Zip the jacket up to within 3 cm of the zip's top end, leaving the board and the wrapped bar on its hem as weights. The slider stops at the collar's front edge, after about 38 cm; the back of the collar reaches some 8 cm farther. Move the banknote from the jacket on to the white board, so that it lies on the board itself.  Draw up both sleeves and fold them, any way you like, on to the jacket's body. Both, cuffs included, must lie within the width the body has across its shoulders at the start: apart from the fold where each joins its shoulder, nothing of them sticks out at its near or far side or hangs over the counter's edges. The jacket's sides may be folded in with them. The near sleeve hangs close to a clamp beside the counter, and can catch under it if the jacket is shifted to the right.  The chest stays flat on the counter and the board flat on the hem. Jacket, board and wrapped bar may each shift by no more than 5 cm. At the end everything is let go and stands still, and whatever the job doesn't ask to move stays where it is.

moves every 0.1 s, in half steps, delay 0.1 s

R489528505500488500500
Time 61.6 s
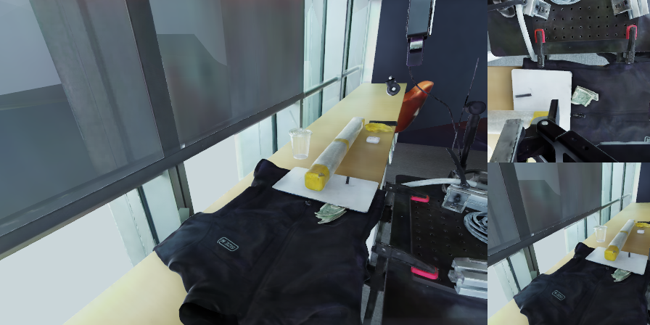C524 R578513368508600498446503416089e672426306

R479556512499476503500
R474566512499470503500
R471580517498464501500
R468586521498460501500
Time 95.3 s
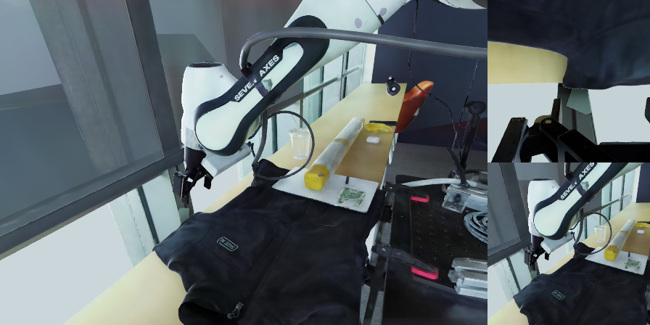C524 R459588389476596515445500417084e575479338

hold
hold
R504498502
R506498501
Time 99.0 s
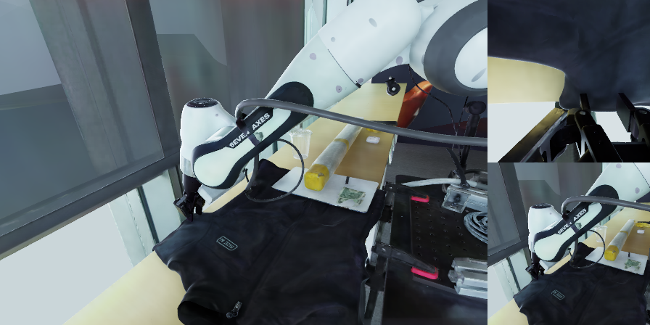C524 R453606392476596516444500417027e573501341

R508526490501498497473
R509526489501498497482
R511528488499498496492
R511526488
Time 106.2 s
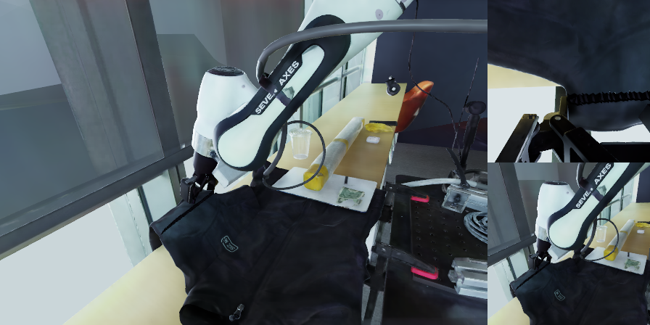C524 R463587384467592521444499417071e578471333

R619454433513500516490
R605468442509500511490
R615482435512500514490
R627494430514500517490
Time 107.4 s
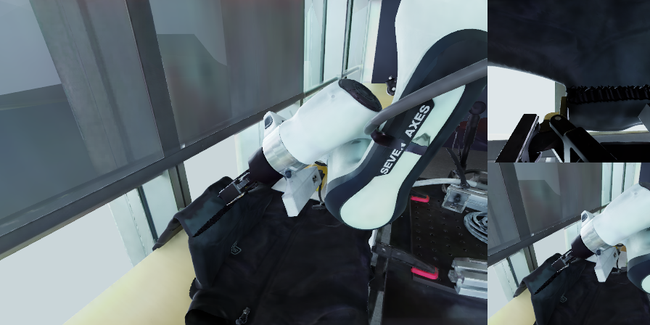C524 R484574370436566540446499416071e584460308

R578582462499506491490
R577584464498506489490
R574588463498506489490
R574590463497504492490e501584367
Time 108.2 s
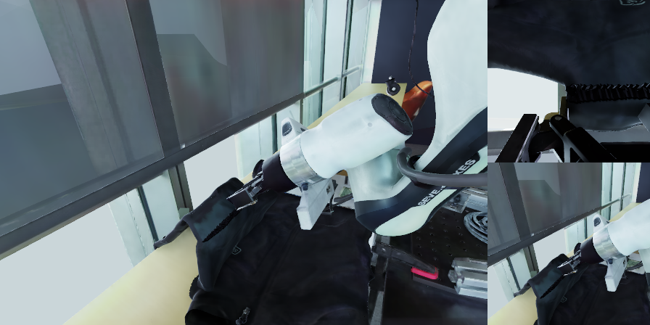C524 R489574367433560544444500417071e584468291

R556590475494500487490
R556590475493500486490e493522490
R556590475493500486490e493520493
R556590475493500486490e494520494
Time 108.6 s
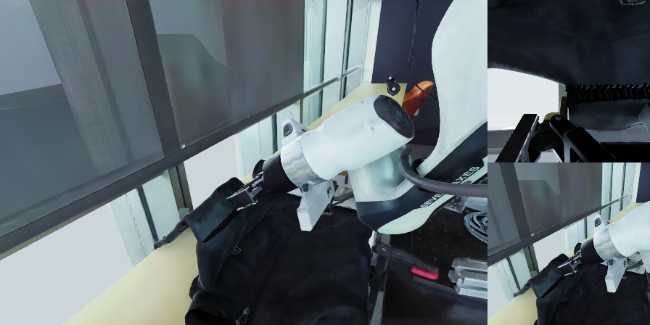C524 R489574367433559545444500417071e584470288

R556590475493500486490e494520494
R556590475493500486490e494520494
R556590475493498486490e494520494
R556590475493498486490e494520494
R556590475493498486490e494520494
R556590475493498486490e494520494
R500500500500500500490
hold
R493496504
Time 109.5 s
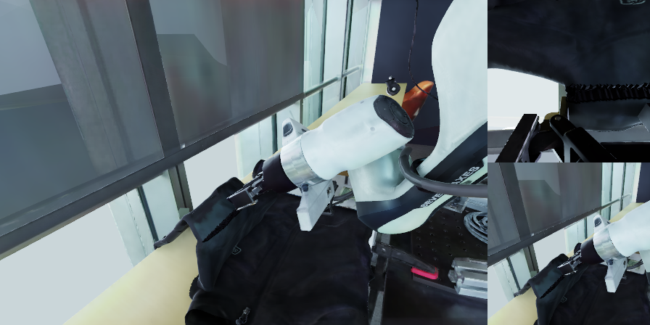C524 R488574367433559545444500417071e584470288

hold
hold
R505500497e503484515
R507500496e503482515
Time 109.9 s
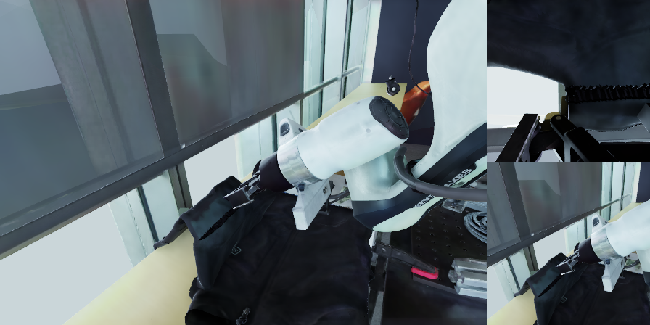C524 R487574368432558545444499417070e584472288

R507500496
R507500496
R507500496
R507500496
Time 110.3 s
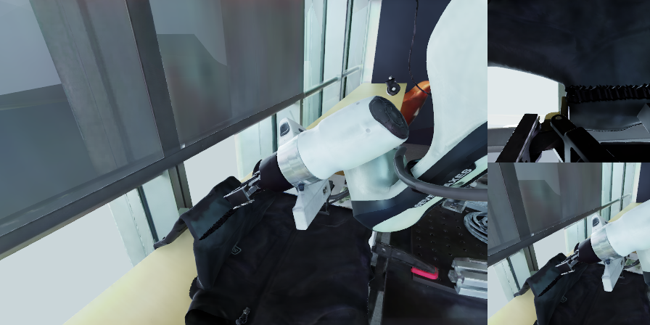C524 R487574368433558545444499417070e584471288

R507500496
R507500496
R507498496
R505498497
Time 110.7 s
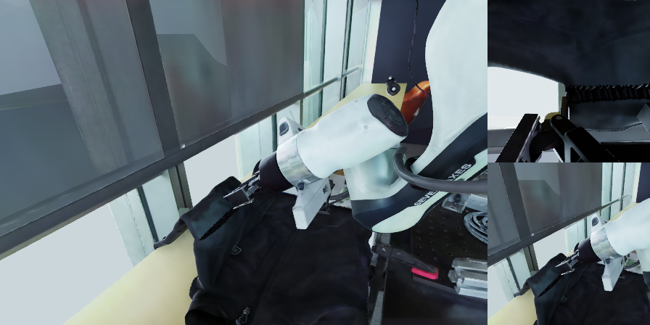C524 R487574368433559545444500417070e584470289

R505498497
R503498498
R503498498
R503498498
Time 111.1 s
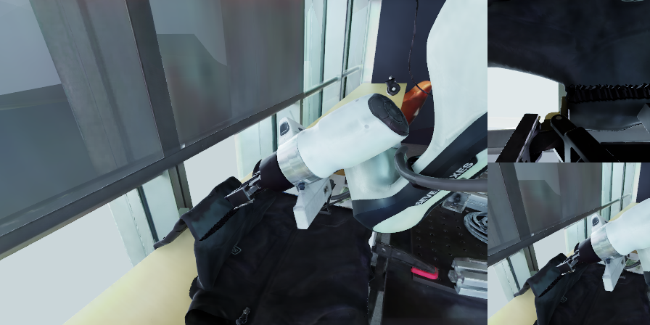C524 R487574368433560545444500417070e584469289

hold
hold
hold
hold
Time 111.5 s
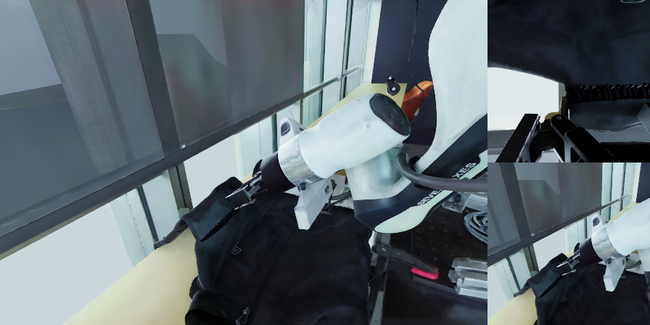C524 R488574367433560545444500417070e584469289

hold
R497498502
R497498502
R495498503
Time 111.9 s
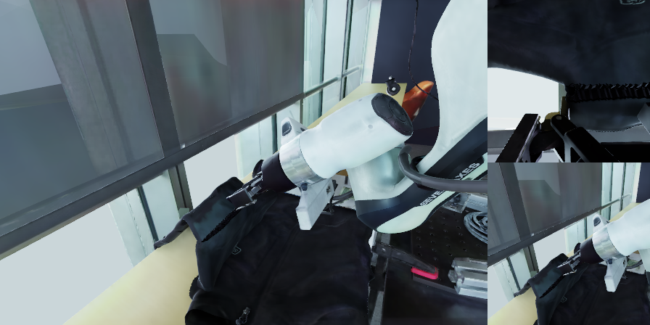C524 R488574367434560545444500417070e584469289

R495498503e496502508
R493498504e496502508
R493498504
R493498504
R493498504
R503506501497500495490
R511514495492500488490
R519522489488498482490
R529530486485498477490
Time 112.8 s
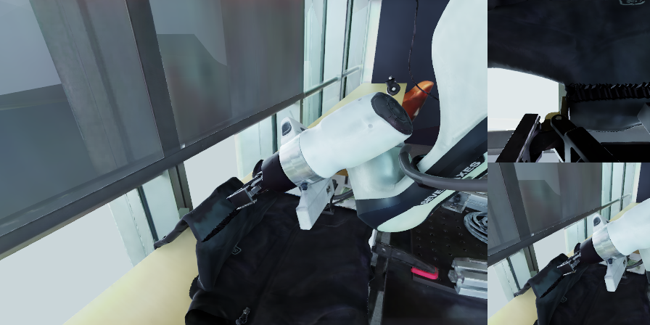C524 R489574367434561544444500417070e585468289

R537540480482498473490
R542548477485498474490
R547554476486498476490
R545552477488498479490
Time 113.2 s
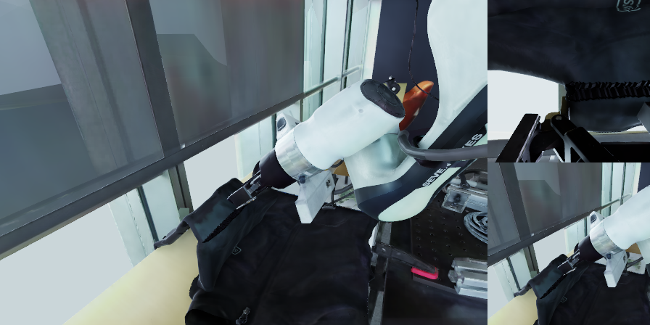C524 R489574366438566541444499417070e586463294

R547556476489500481490
R548560475489500481490
R548564475489500481490
R550568474488500479490
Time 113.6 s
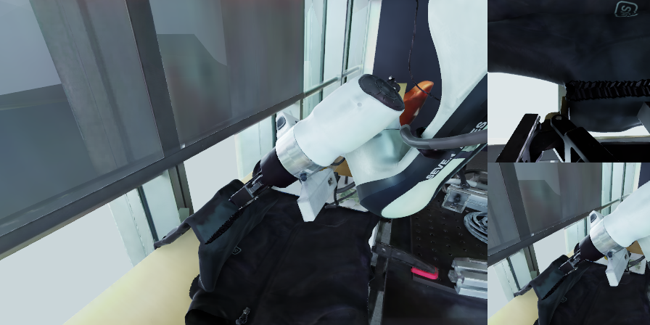C524 R491575366439569540445499417070e587460296

R552572473488500479490
R552574473490500478490
R548572475491500479490
R547572476491500479490
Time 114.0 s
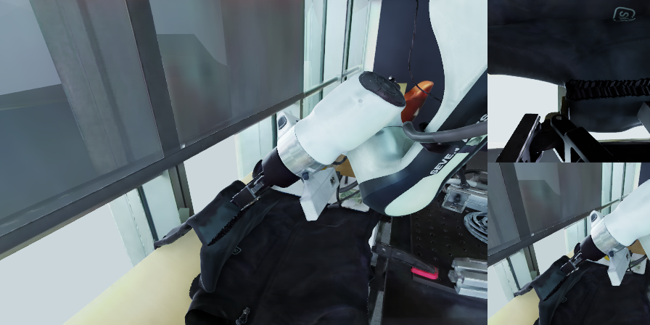C524 R492575365440570538445499417070e587459297

R545572477492500481490
R543572478492500481490
R543570478492500481490
R543570478492500481490
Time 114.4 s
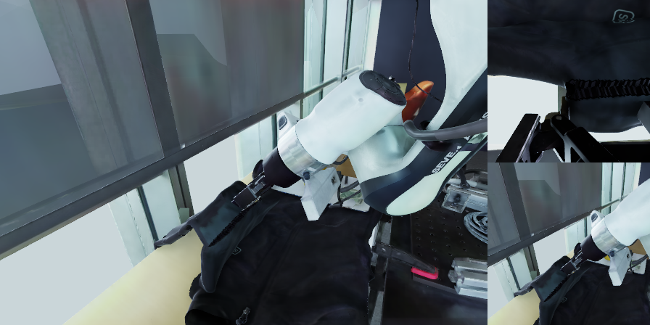C524 R492575365440571538445499417070e587458298

R543570478492500481490
R542570480493500483490
R542570480493500483490
R542570480493500483490
R542570480493500483490
R542570480493500483490
R542570480493500483490
R540570481493500483490
R540570481493500483490
R540570481493500483490
R540570481493500483490
R500500500500500500490
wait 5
R490502507493500490490
R478500514489500481490
R469500523484500472490
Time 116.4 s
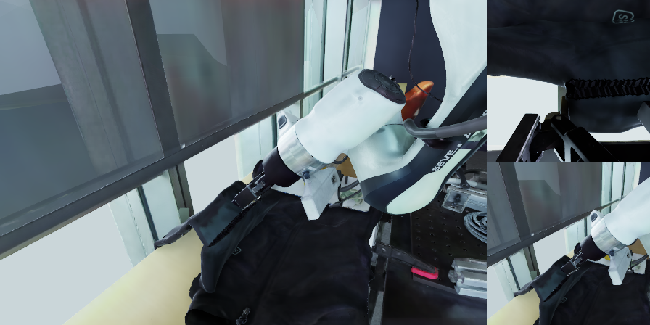C524 R491575365441572538445499417070e588457300

R464502526481500467490
R466504528478500464490
R467508527478500464490
R470510527480498466490
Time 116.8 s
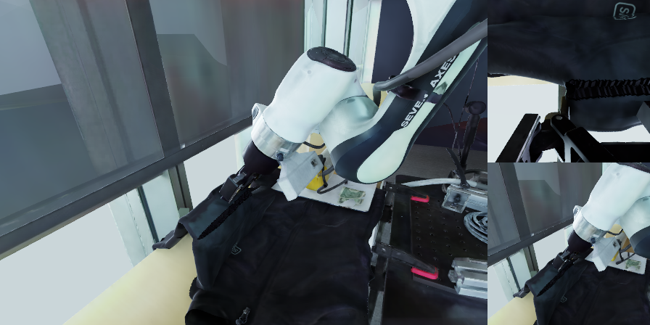C524 R485575369455584530444500417070e590450318

R471514529481498467490
R471516529481498467490
R471518532479498468490
R464522536479498468490
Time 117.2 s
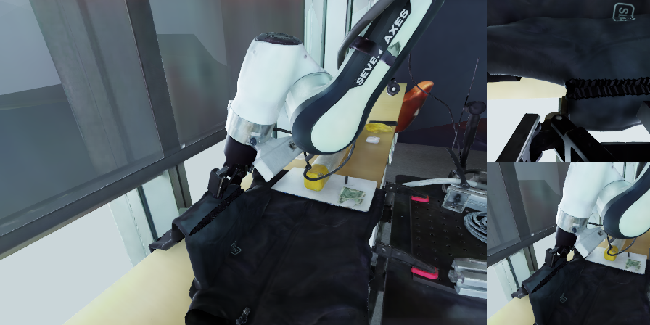C524 R482576371467592522444500417070e591450332

R458528542480498470490
R455532544481498472490
R458534545483498475490
R463534542486498478490
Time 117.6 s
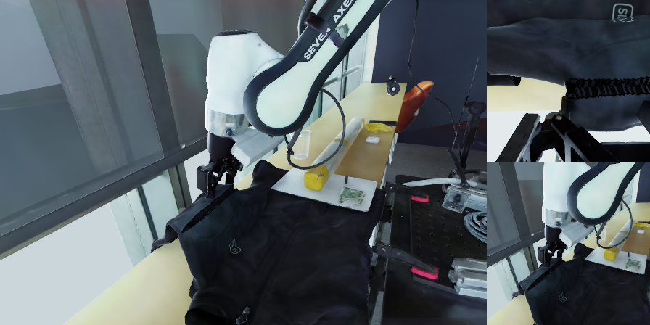C524 R477577374481597513444500417069e588455339

R473530535490498485490
R481528532491498487490
R486526529491498487490
R487524528489500488490
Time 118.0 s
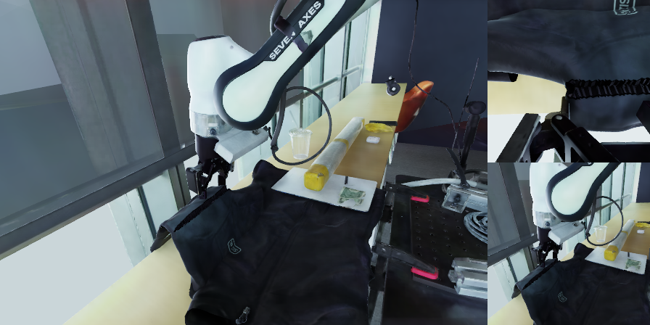C524 R473580377488599509444501417069e584463342

R488524529489500488490
R488524529489500488490
R490524528489500488490
R493520526492500491490
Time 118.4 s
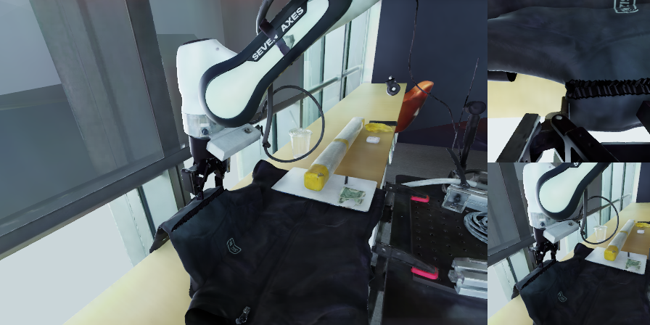C524 R471581378494600505444501417069e581469344

R497518524496500493490
R500514522
R505512518
R507510517
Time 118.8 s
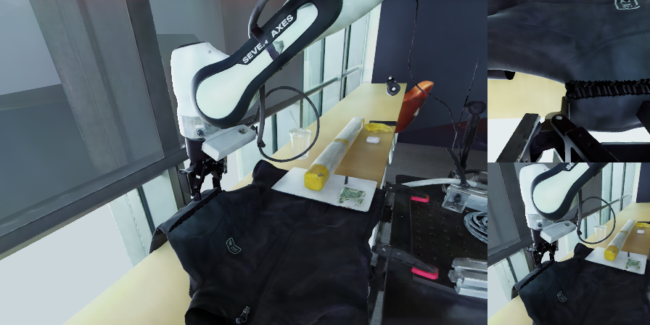C524 R469582379495600504444501417069e580473345

R508508516
R508508516
R510508515
R511508512
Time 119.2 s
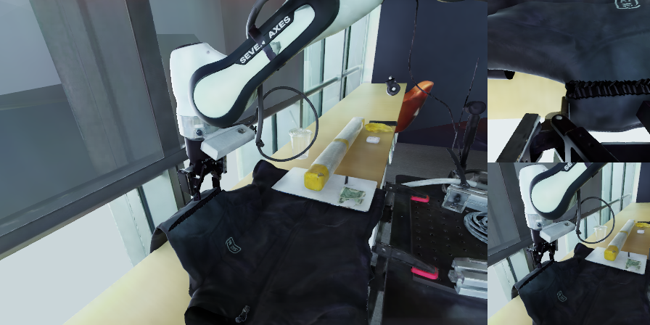C524 R469583380495600503444500417069e580474345

R510506508
R509506503
R508506502
R507506500
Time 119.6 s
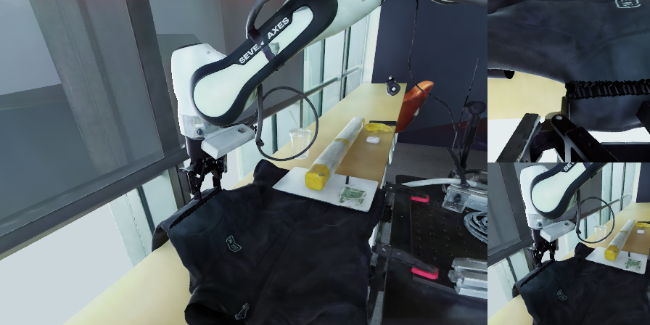C524 R469583381496600503443500418069e580474346

R507506500
R507506500
R507506500
R507506500
R507506500
R507506500
R507506500
R507506500
R500504507502496503490
R493504512504498507490
R488502515506498508490
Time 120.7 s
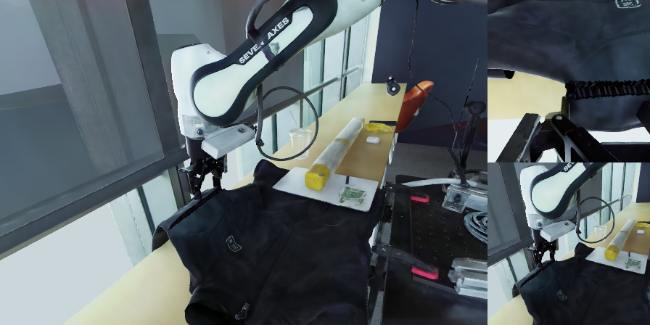C524 R469583381496600503444500417069e580474346

R490502514507498507490
R487498516508498509490
R485496517509498511490
R482494519511498512490
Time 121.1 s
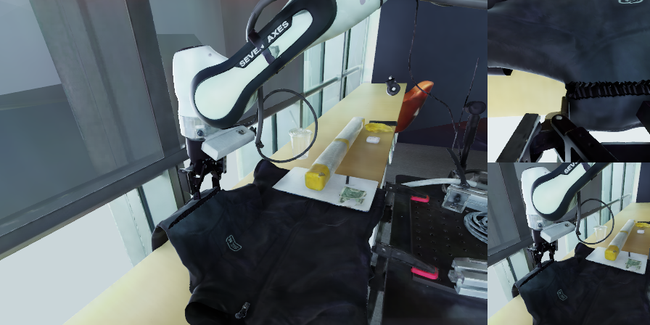C524 R468584382493600503444499417069e579475346

R480492520512498514490
R483488518512498511490
R488486515510498508490
R491484511509498506490
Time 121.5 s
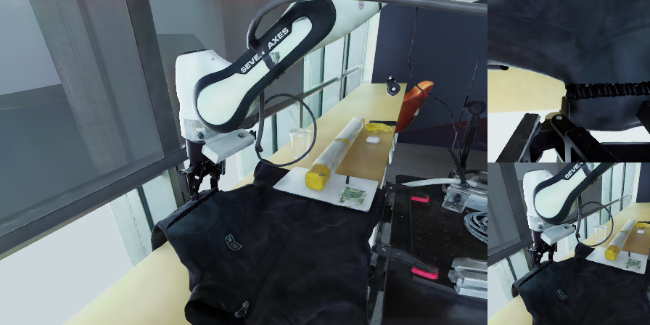C524 R467585383491599504444498417069e579476347

R491482511509496506490
R491482511509496506490
R491482511509498506490
R492484510509496506490
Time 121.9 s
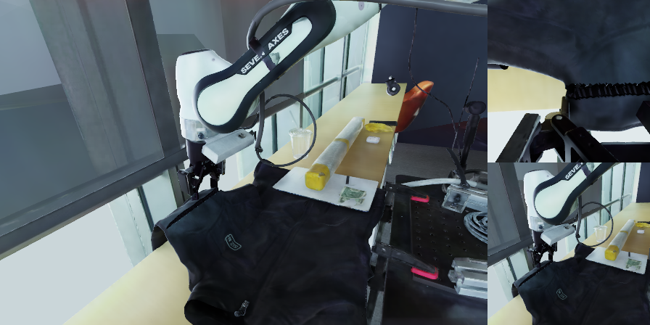C524 R466585384490599505444498417069e579476347

R495484503508498504490
R497484499506498501490
R501484494
R500486493
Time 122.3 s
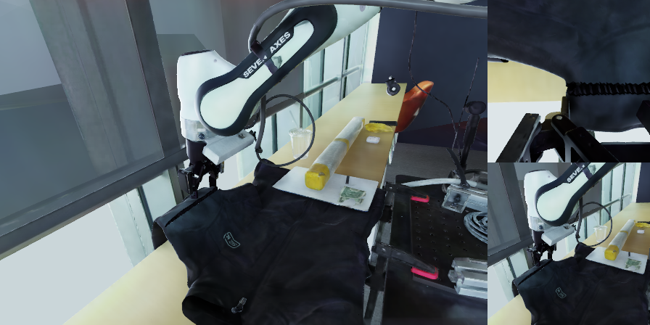C524 R466584386488599509445501416069e579475346

R502492492
R502496492
R500500493
R498502494
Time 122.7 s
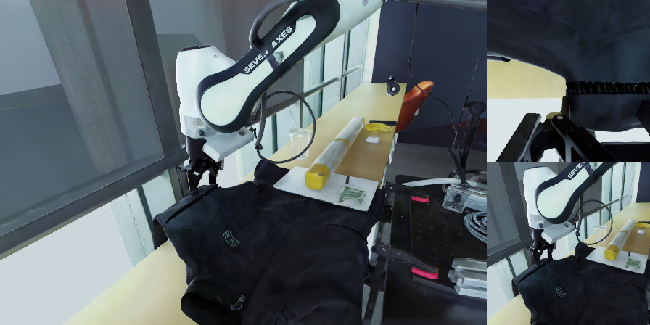C524 R466582386488599509445501416068e580474346

R498504494
R498504494
R498504494
R498504494
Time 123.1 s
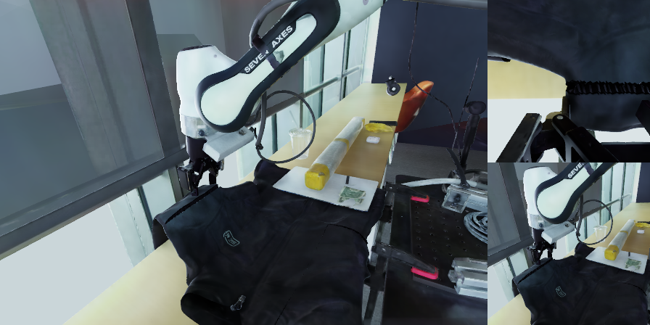C524 R466582386488599509445501416068e580474346

R498504494
R498504494
R497504495
R497502495
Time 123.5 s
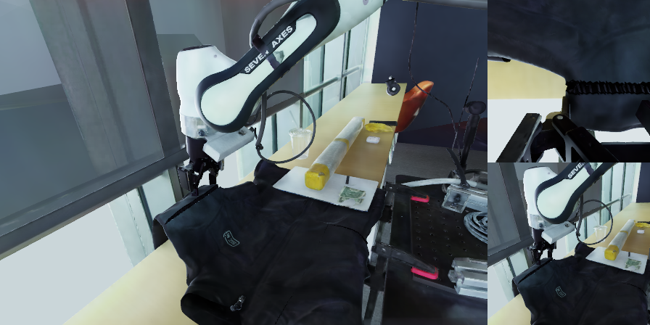C524 R466582386488599509445502416068e580474346

R497502495
R497502495
R495502496
R495502496
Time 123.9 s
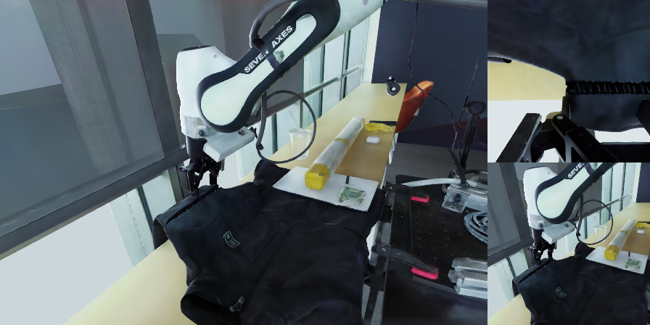C524 R466583385489599509445502416068e580474346

R495502496
R495500496
R493500497
R493500497
R493500497
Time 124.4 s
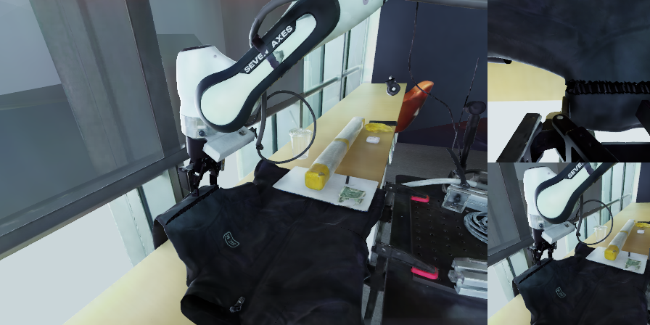C524 R466583385489599509445501417068e580474346

R493500497
R493500497
R494500499
R494500499
R494500499
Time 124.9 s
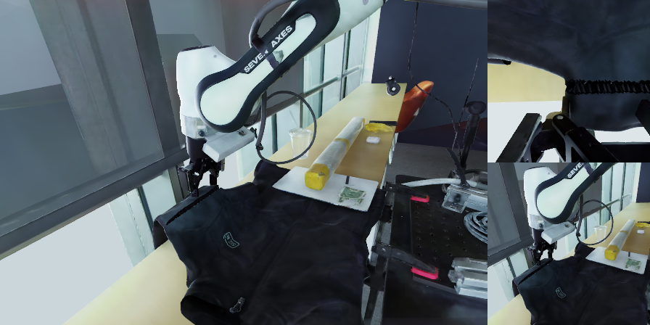C524 R466583385489599509444501417068e580474346

R496500498
R496500498
R496498498
hold
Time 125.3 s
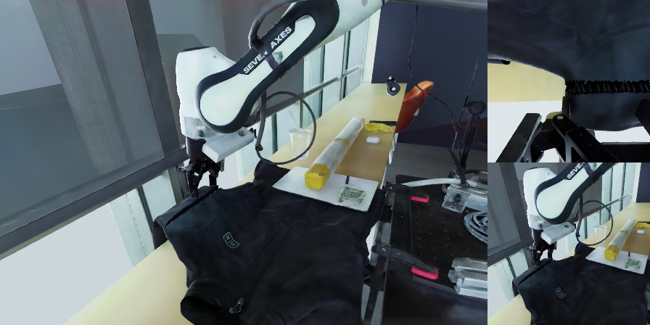C524 R466583385488599509444501417068e579474346

hold
hold
hold
hold
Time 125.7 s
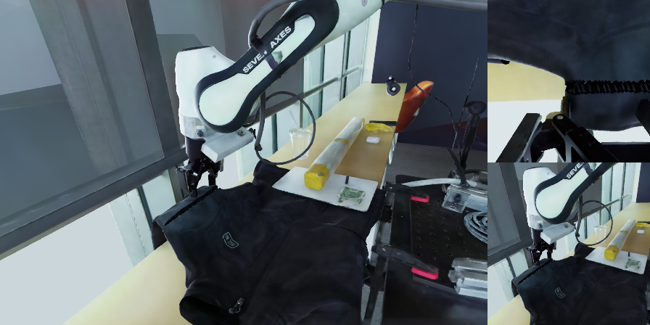C524 R465583385488599509444500417068e579474346

hold
hold
hold
hold
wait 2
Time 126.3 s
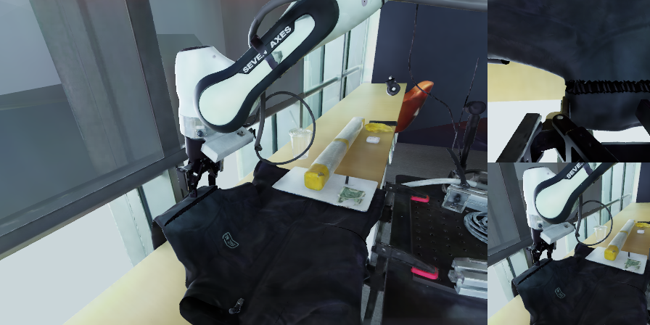C524 R465583385488599508444500417068e580474345

hold
R523490487
R542478472
R563468458502498503490
R582460446503498505490
R598458437504500507490
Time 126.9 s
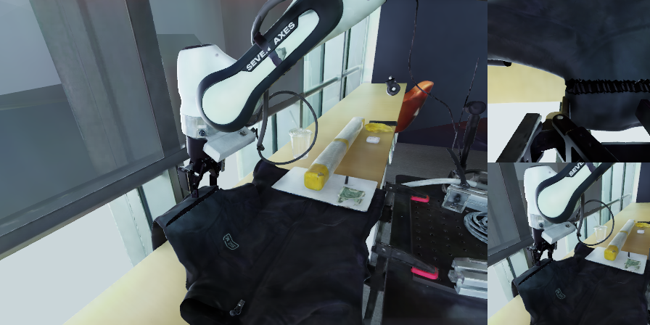C524 R467582383487599508445500417068e581471345

R611458436507502507490
R615470438507502507490
R615480445509504506490
R602488459508504504490
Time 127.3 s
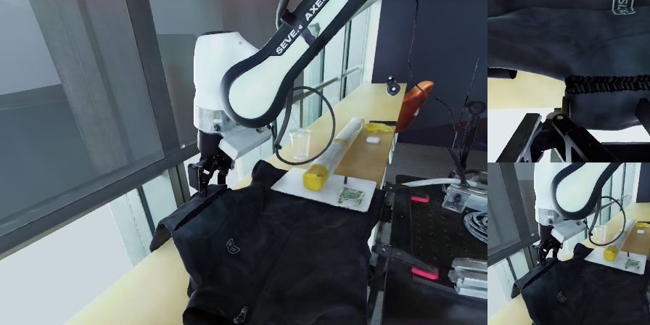C524 R476576374482598510446498416068e587457340

R593498467507504503490
R586504474508502502490
R582512475509500499460
R574510492509498499460
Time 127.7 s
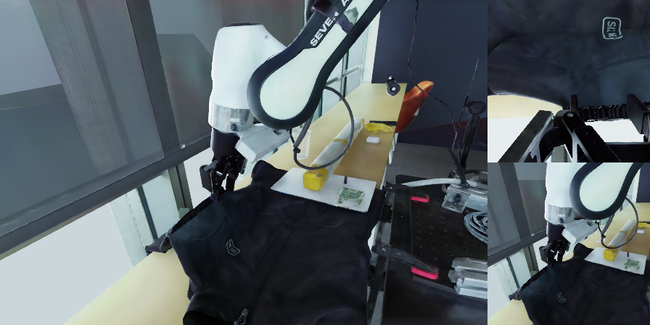C524 R481575368479597510444496417049e591451337

R570506508511498498460
R500500500500500500462
R500500500500500500472
R498502501500500500482
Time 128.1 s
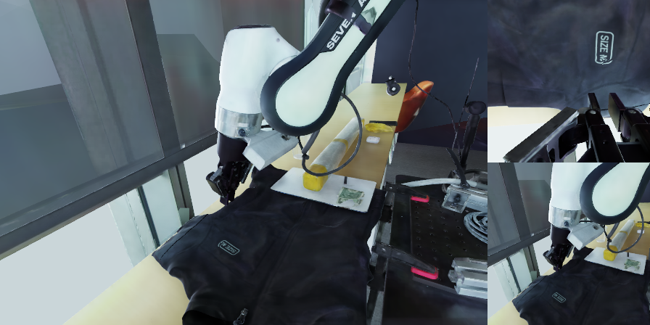C524 R482576364477597510443495418013e592449336

R514512510502498496492
R544502519504498495540
R566488523503498493540
R588474523503498493540
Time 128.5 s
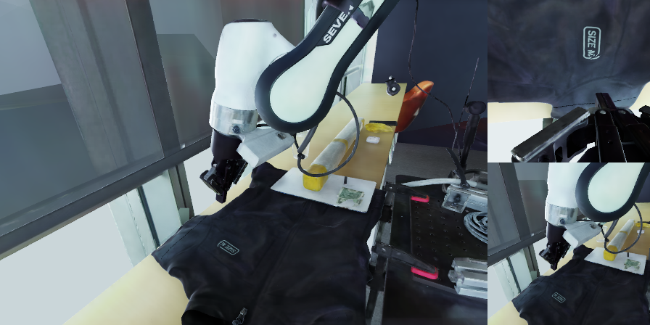C524 R480574363475596509443493418007e593449335

R608460525503498493540
R621454516504496492540
R628454504504496492540
R626468476504494488540
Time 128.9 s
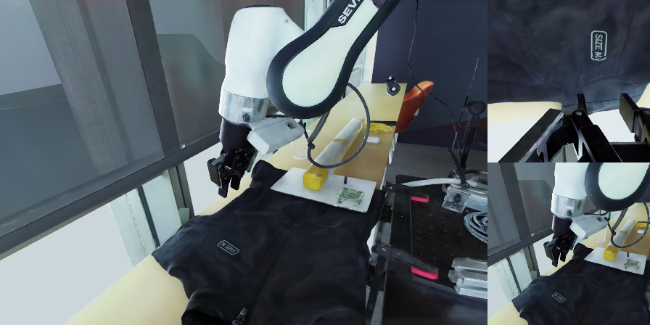C524 R486569364475597509442493419044e597444335

R623480454502492484540
R619490440502492482530
R612494430501494480521
R611496429501496480512
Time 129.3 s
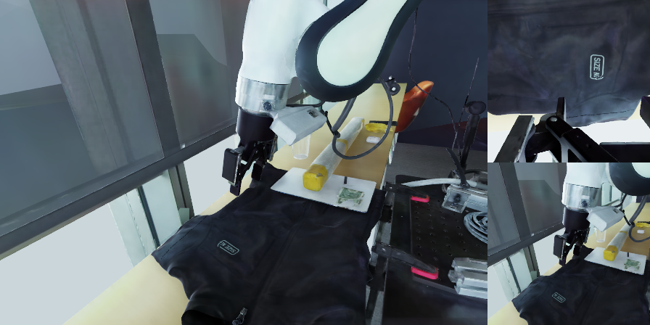C524 R496565356479598508443494418081e605437331

R608496431501496480500
R607498434501498480500
R608502435501498480500
R604504443502498482500
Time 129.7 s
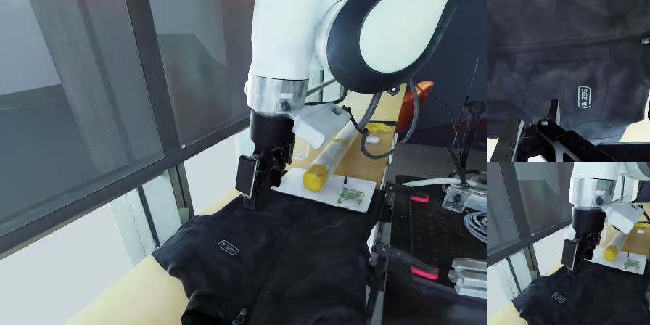C524 R504564343487599505444497417089e609434327

R604518447502498482500
R605530449502498484500
R600536460503498486500
R599548465501500487500
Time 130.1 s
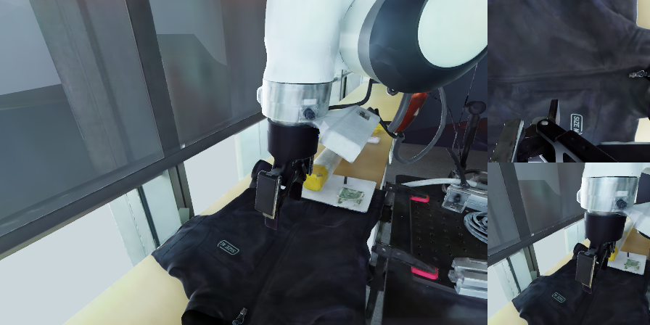C524 R513566331493600504445499417089e612432324

R595558470502500489500
R590562474502500492500
R588570473500500493500
R585576472501498494500
